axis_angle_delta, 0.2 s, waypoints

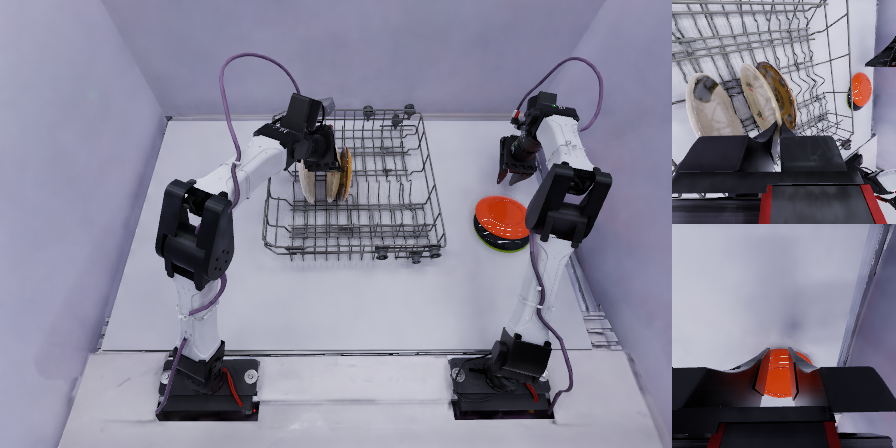R 498 -429 44, 24 -4 -97, -17 -99 0, 30. L 461 37 145, 51 -48 -71, -23 -87 42, 5. Camera -117 47 858, 50 -1 -86, -1 -100 1

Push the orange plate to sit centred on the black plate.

right position: -0.4 0.0 -0.4; rotation: 0.17 0.98 0.08 1.0
left position: 0.2 0.0 -0.7; rotation: 0.87 0.03 0.50 1.1; gripper: 0.0
